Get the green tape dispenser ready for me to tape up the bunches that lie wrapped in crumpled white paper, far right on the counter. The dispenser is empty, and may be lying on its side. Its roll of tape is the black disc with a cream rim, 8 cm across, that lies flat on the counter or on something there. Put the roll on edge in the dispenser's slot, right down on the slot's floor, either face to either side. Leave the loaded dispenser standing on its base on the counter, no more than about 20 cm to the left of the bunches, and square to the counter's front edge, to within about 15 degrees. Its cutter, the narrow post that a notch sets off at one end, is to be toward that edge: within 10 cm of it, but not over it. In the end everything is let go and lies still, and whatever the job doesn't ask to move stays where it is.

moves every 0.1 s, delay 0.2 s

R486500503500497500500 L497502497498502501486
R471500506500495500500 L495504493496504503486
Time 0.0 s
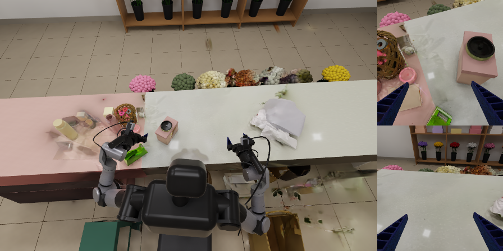C560 R577765389479525595597498522104e591777267 L422771399526558577595500468103e386770302

R462500507500493500500 L491505492495504504492
R461500507500493500500 L491506491495505504500
R462500508499493501500 L491506491495505504500
R476500504500495501500 L494504495497502502500
R477500504500496500500 L494504495496503503500e489487496
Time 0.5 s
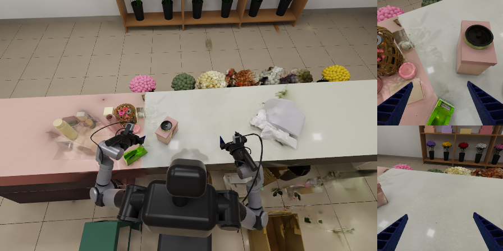C560 R563765392471525592595498531104e590779273 L420773395529565571592503460091e383767302

R470501506500495500500 L493505492495505504500e487482495
R461499508500493500500 L491506491495505504500
R477500504500496500500 L494505494496502502500
R476500504500495500500 L493504494496502503500
R469501506499494500500 L493505492495505504500
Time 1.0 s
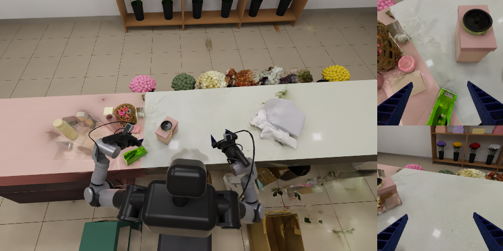C560 R549765395463525589592498539104e588780281 L417775392530571564588505454091e379761300

R462501508499493501500 L492506491495506504500e489482495
R477501505500496501500 L495504495497503502500e490484494
R478502504500496500500 L494505494496502503500
R470502506499495500500 L494506491495504503500
R462501507499493500500 L492507490494505504500
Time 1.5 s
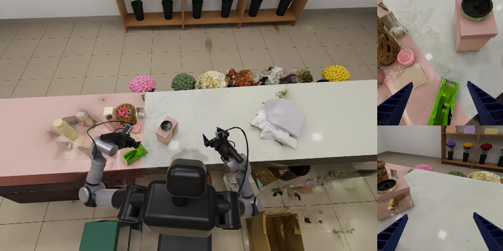C560 R535765398455525586588498547104e585781289 L414777388530577557585506447091e376755299

R477501505500496500500 L494505494496503502500
R478502505500496500500 L495504495497503502500e493485496
R470502506500494500500 L493506492496505504500e492481496
R462502507500493500500 L491508490494505505500
R477502505499496500500 L495506494496503502500
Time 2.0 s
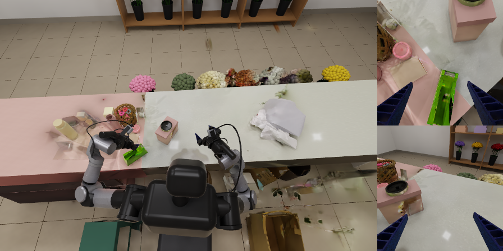C560 R521766401448526581584498554104e581782296 L411779384530582549580506441091e373750299

R477502504499496500500 L495505494496503502500
R470503506500495500500 L493506492495505503500e495485499
R462504507500493501500 L492507491495506504500e494481498
R478503505500496500500 L494506494497502503500
R478504504499496500500 L495507493496502503500
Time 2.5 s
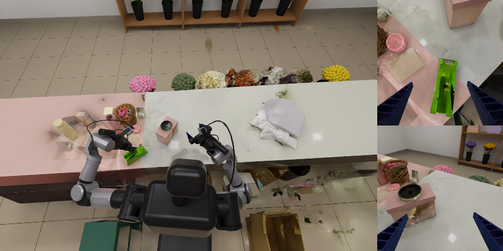C560 R506767404440525576578499562104e575782305 L408782380529587539574506434091e371744299

R470505506499494500500 L493507492495505504500
R463506507500493500500 L492509490494506504500
R478504505500496500500 L495505494497503502500
R478506504499496500500 L495507494496503502500e497486498
R471508506500495500500 L493510492495505504500e497483499
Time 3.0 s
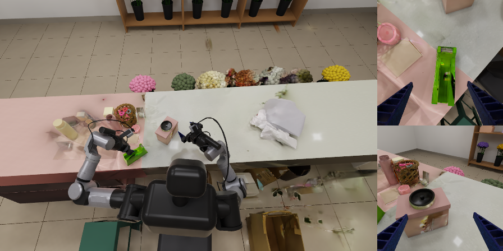C560 R492769406434526570573499569104e569782311 L405786377526591531569505428091e370740299

R466510505500494500500 L491512491495504504500
R478508504499496500500 L495508494497503502500
R482506504499497500500e500493510 L496507494497502502500
R482505504500497500500e501492510 L496507494496502502500
R484506502500497499500 L496506495497503502500e499489501
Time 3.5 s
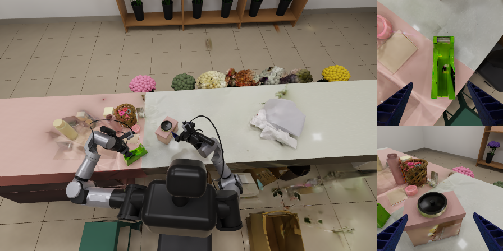C560 R480772409428526565567500574104e563781316 L402790373523594524564503424091e370736299

R487506502500498500500 L497504496498502502500e499489500
R488504502500498500500 L496505496498501502500
R491504501e501494507 L498505497
R493502501500498500500e504494506 L498503498499501501500
R494503501 L498502498
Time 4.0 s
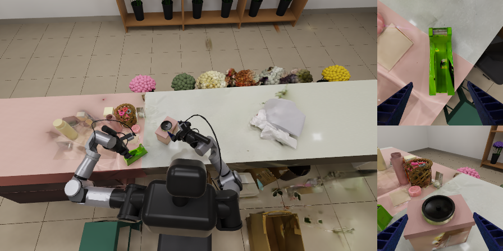C560 R473774410426525562564500577104e562779319 L401792371521596519562502421091e369733299

R494503501 L498502498499501501500
R493502501500499500500 L498502499499502501500e500493501
R493502501e502495505 L497503498e500493501
R496502501e503495505 L498502499
R499502500
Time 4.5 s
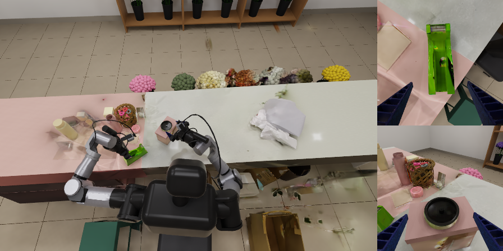C560 R470775411425525561563500578104e562777321 L400793370520596517560502420091e369732300

hold
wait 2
R495510505 L503510502499499500500
R490519511 L506520504
R487526513 L508528504
R487526513 L509531505500498500500
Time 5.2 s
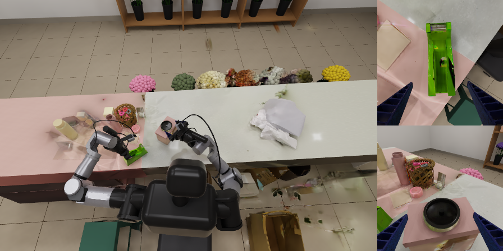C560 R469777413425525561563500578104e562776322 L401796371520597517560501420091e369732300

R487521512e493494509 L508527504
R488515510e495491511 L508522503
R489511510 L506520504
R488510510 L505520503
R492505505499499500460 L503511502500500500460
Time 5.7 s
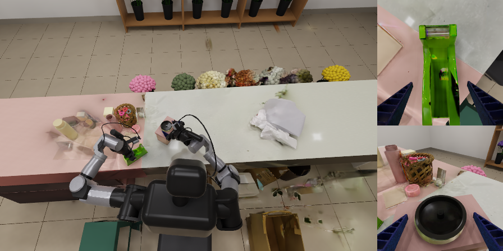C560 R462787419425525561563500578104e558774325 L404809373520597517561501421091e371739302

R497501501500499500460 L501503500500500500460
R501500501500500499460 L500500501500499500460
R500501500500500500460 L500500500500499500460
R500501500500500500460 L500500500500500500460
R500501500500500500460 L501500500500500500460
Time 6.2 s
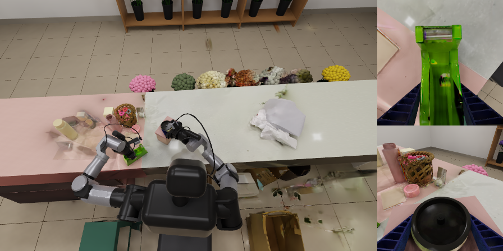C560 R460789421424526560562500578083e555773327 L405813374519597517562502421057e372741303

L501500500500500500460
R500490500 L500494500
R500479500 L500487500
R500467500 L500481501
R500461501 L500478504
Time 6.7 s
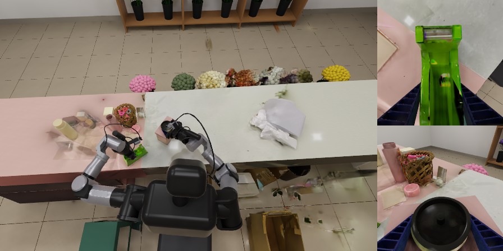C560 R460788420424527560562500578083e555772328 L405813373520597516562500421057e372741303

R499474501e505489509 L500485504
R499488501e505493505 L500492504
L500496503
L500497503
L500497503
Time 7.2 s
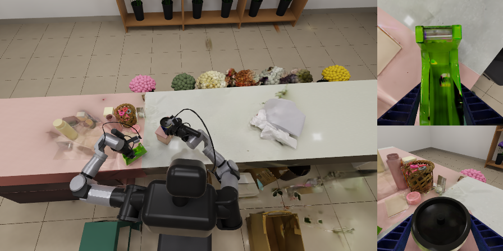C560 R460777421424526560562500578083e557768331 L405807373519597516562500421057e371738303

L500497503
L500497502
L500498501
hold
hold
hold
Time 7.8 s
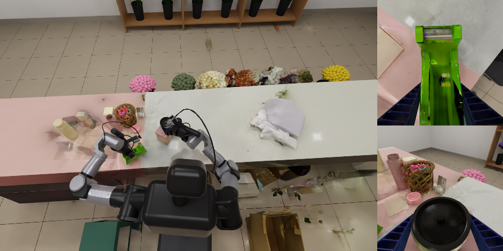C560 R460777421424526560562500578083e557768331 L405807373519597517562501421057e371738304

R512501497497502499490 L515499499500505500490
R523501494493504499490 L530497498500510500490
R518500497496503499490 L524498498500507499490
R520499496495503499490 L522498498500507500490
R529501493492504499490 L529498498500510500490
R536499493491506499490 L538497498500512499490
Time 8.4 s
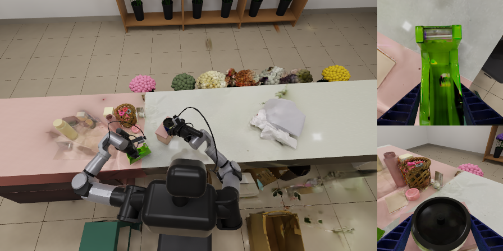C560 R466777419427531561565505576083e561768330 L413806373521597515554501416057e373739307

R535500492490506498490 L537497498500512500490
R535499491491505498490 L537497498500512500490
R535499492491505498490 L537497498500512500490
R535500492490506499490 L536498499500512500490
R536499492491506499490 L537498499500512500490
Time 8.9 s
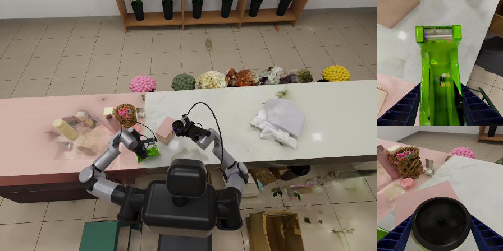C560 R483777414434544561572515568083e570766328 L431804371524597510536501407057e378743316

R536500492491506498490 L537498499500512500490e516500524
R536500492490506498490 L536499499500512500490e517497524
R535499492490505498490 L537499501501512500490
R535498493491505498490 L537500501501512500490
R535499493491506499490 L536500501500512500490
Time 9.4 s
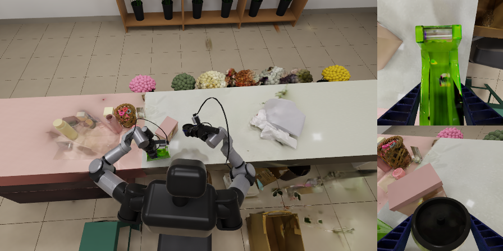C560 R501778409441557558579525556083e579762326 L449803371526597505516501401057e386745328

R536500493491506499490 L536500502500512501490e525496524
R536500493491506498490 L536500503500511501490e525493523
R537500493490506498490 L536501504500511500490
R537500492490506498490 L536503505500512500490
R537500493490506498490 L535504506500511500490
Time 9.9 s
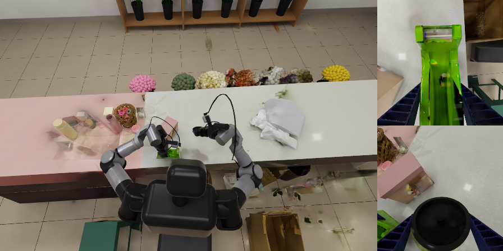C560 R519778404448568552584531544083e587757325 L468803372526597500495501400057e399746340

R533500493490506498490 L535504506500511500490
R531499494491507499490 L535504507500511500490e532491516
R529499494491506499490 L534504507500511501490e532489515
R527500495489506498490 L534505508501511501490
R524500495488507498490 L536506507500511500490
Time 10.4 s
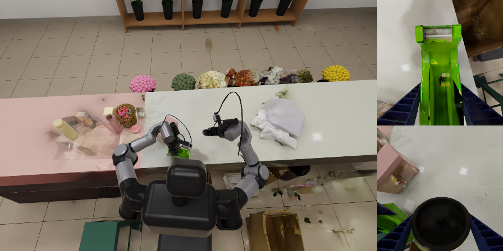C560 R535778400455578544589535529083e592750324 L486805375526596494474501403057e415746348

R517500496491506498490 L527504506500508500490
R514501497489506498490e503478506 L516508505500504500490
R512502496486507498490e500473510 L511514503500503501490
R510501499486509497490 L507515501e507500501
R504502499486508497490 L503511500e501499501
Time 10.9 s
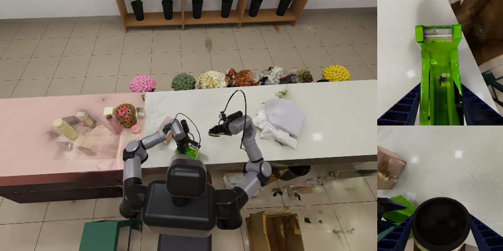C560 R545777397462587532592536512083e593742327 L498808378524597491461501408057e429745352

R500501500490505498490 L499508501
R501501500493504499490e497481506 L500507500
R501501500496502500490e502485501 L500505500500500500523
R504501501 L500503499500501500523
L500501499500501500519
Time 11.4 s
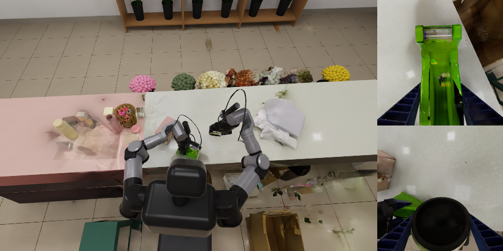C560 R546777397467592520594534496083e589734332 L500813378524597490460501408059e430745352

L500502499
L499502499
L499503499
L499502498
R500501499498501499490 L496488500
R500501499497502499490 L493473502
R495501498495503499490 L489465505
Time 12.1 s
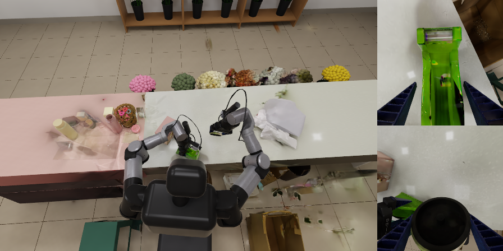C560 R546777397468593519594534495083e589732333 L500812378524597490459501409078e430745352

R490503496494504499490e493488506 L486466504501499500500
R488503497495503499490e495486505 L487472503
R486505495494503498490 L480479499500497500500
R478507492493504498490 L471484496500495500500e469485495
R474507491494503499490 L468487496500495500500e466484494
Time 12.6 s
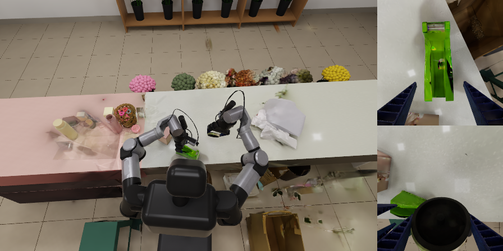C560 R542779395470594512594532488083e586729335 L494798379524597491460501408078e425738352

R473507491494503499490 L468490495501496500500
R471508490493503499490e486492508 L467491494500495500500
R471508490494503498490e485490508 L467493494500494500500
R474508491494504497490 L467492494500495500500
R470508490494503499490 L466492493500495500500
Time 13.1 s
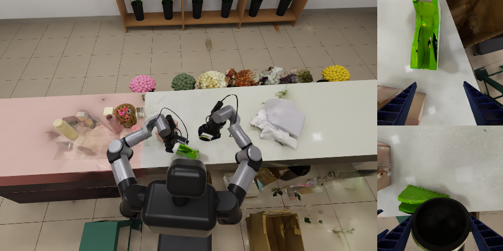C560 R528782390471596503593529478083e578728340 L477791377525597493469501405078e409732348

R471507490494503499490 L467493494500495500500
R472507490493503498490 L467493493500495500500e472485481
R470508490493503498490e477495508 L466492494500494500500e473484479
R471508491494504499490e479494506 L466493494500495501500
R475507492495504498490 L468493494500495500500
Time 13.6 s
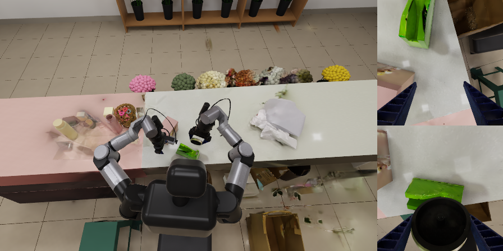C560 R512786385474596493592523470083e568728344 L460787373526596496478501402078e394727339

R475507491494503499490 L467492494500495500500
R476506492495503499490 L469493495500495500500
R486504496497502499490 L481496497500497500500
R493502498498501499490 L485497497500497500500
R496501499 L485496496
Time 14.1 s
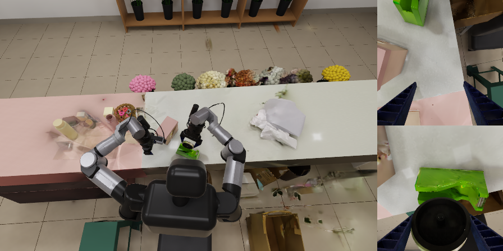C560 R499790380474596486591519463083e558728346 L444783371526597498487501401078e383722329

R495501498e496492501 L484496497500497500500
R495501498499501500490e497491501 L488498498
R499501500 L490498498
R499501500 L492498499500499500500
R499500500499501499490 L493498499
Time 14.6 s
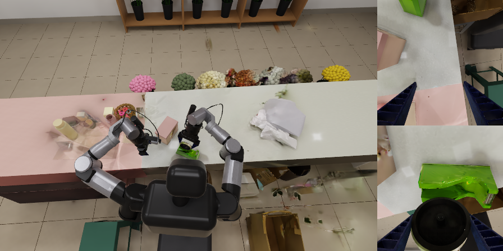C560 R496790379474595484590518461083e555726347 L437782369526597499490501400078e379719323

R498500500 L494499499500498500500
R498500499 L494499499
R498501499 L494499499
L495499499
Re498494500 L497499500
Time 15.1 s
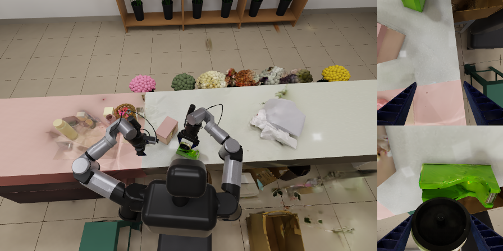C560 R495791379475595483590517460083e554726347 L434781369526597499492501400078e378717321

Re499494500
R502500502
hold
hold
hold
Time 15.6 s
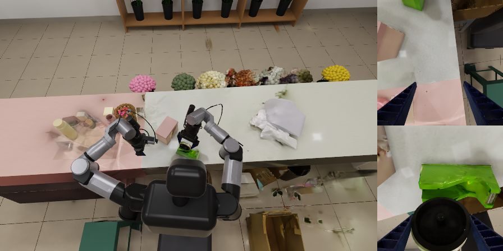C560 R495791379475596484590516460083e554725347 L433781369526597499492501400078e378717320

hold
hold
hold
R501506500499499500490
R501513501498499501490
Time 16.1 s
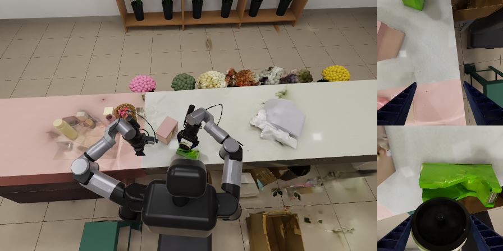C560 R495791379475595483590516460083e554725347 L433781369526597499493501400078e378717320

R501522500
R501526500
R501526499
R500525499
R500522499
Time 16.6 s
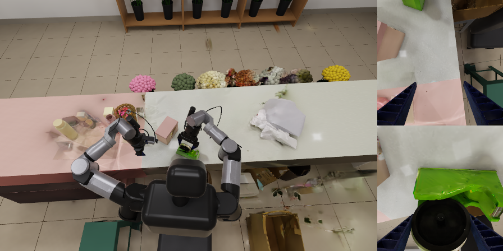C560 R495799379474595482590517461083e552729347 L433781369526597499493501400078e378717320

R500518499
R501512499
R501509499
R500505499500499500514
R500502499500499500506
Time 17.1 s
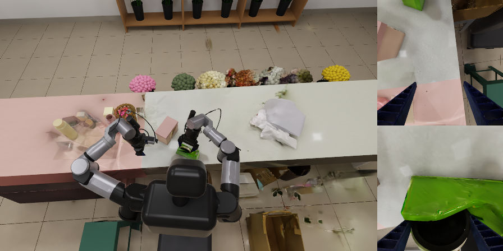C560 R495808379474595481590517461083e552733347 L433781369526597499493501400078e378717320

hold
hold
hold
hold
hold
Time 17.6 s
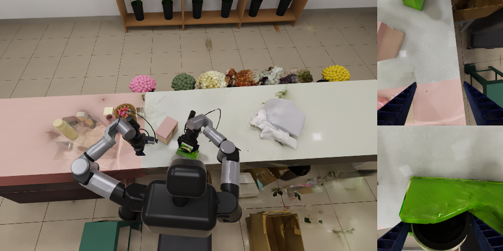C560 R495809379474595481591517461088e552733346 L433781369526597499493501400078e378717320

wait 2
R502487501
R505473502
R506463504
R506461503501498500500
R505472501505492501500
R503484500509486502500
R503492498510484502500
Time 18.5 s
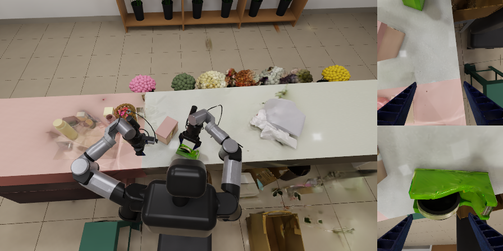C560 R499795380476595482592517464088e554727347 L433781369526597499493501400078e378717320

R502493497509484502500
R503494497509484502500
R503494497509484503500
R503495497509484503500
R502496497510484502500
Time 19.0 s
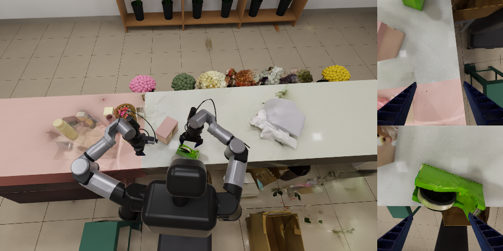C560 R501791379476597491597523495088e562724345 L433781369526597499493501400078e378717320

R502496497510484502500
R502496497509484502500
R503498497509485502500
R502499497510484502500
R503500497510484502500
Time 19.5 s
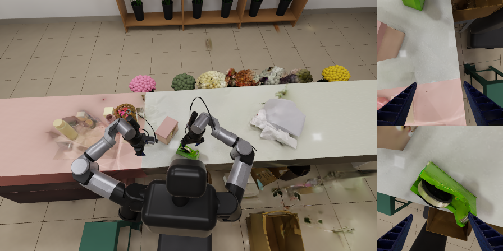C560 R503790378474597500593525527088e570723343 L433781369526597499493501400078e378717320

R502500497509484502500
R503501497509484502500
R502502497509484503500
R503503496509485502500
R503503497509485502500
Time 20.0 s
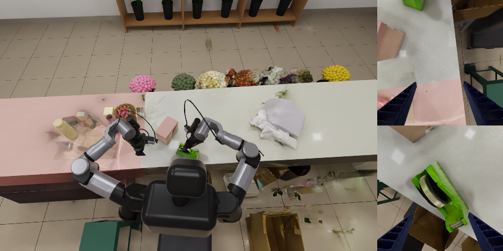C560 R505791377470595509579520557088e577724340 L433781369526597499493501400078e378717320

R502503497509484502500
R503503497509485502500
R503503496509484502500
R503503497510484502500e515511489
R503503497509485503500e515511488
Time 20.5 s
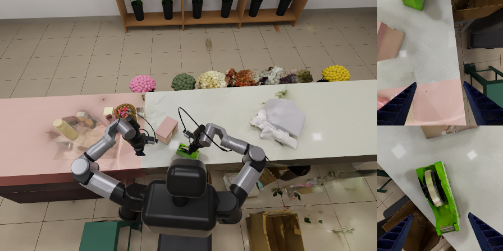C560 R507793376463592515559511580088e585726336 L433781369526597499493501400078e378717320

R502503496509485503500
R502501498505492501500
hold
hold
R499499501
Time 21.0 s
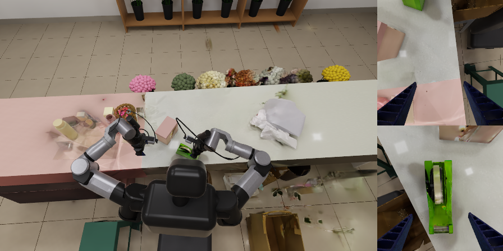C560 R509795375457588518539501592088e591729331 L433781369526597499493501400078e378717320

R499499501
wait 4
R493513503
R486526505
R490523501
R492523502
R489527506
R491523501
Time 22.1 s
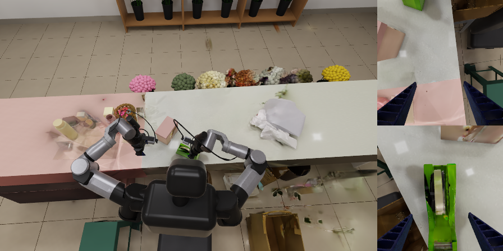C560 R504802377457588518539500592088e587733333 L433781369526597499493501400078e378717320

R493518502
R493518504
R494517501
R498509501500501500460
R500504500500501500460e500506498
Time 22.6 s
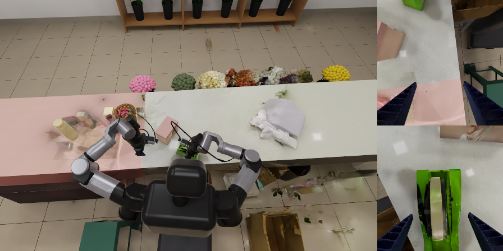C560 R499811379457588518539500592088e583739336 L433781369526597499493501400078e378717320

R501502499500500500460
R500501499500500500460
R500501499500500500460
R500501499500500500460
R500494499
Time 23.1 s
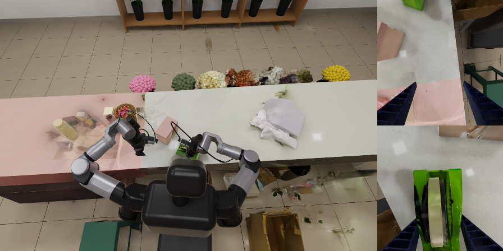C560 R499813379457588519540500592057e582741335 L433781369526597499493501400078e378717320

R500488499
R500481500
R498476504
R496481505
R496490504
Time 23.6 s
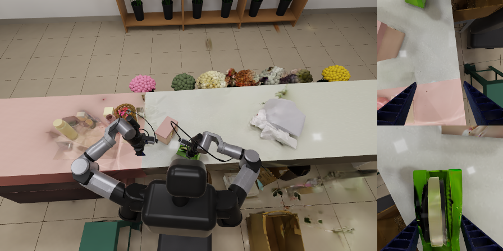C560 R500810378458589517540501592057e582739336 L433781369526597499493501400078e378717320

R498494503
R498495503
R497495503
R497494503
R498495503
R499497502
hold
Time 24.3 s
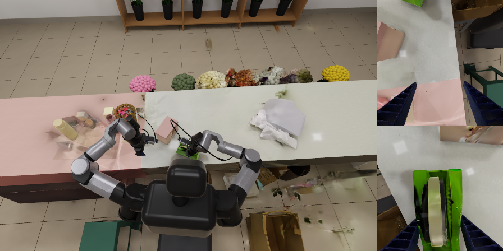C560 R499807379457589518540501592057e583738336 L433781369526597499493501400078e378717320

hold
R509499502500503500490
R519500504500506500490
R530501505500509500490
R534501505500511500490
R535501505500511500490
